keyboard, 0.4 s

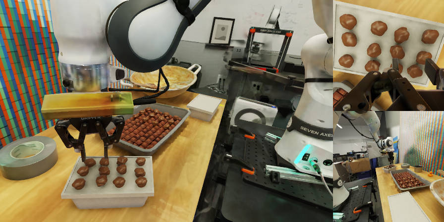R -139 298 354, 2 100 -2, -95 1 -30, 40. Camera 414, 4 43 90, 100 -9 0

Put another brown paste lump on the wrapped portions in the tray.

> a11 f6 s5 e1 x1
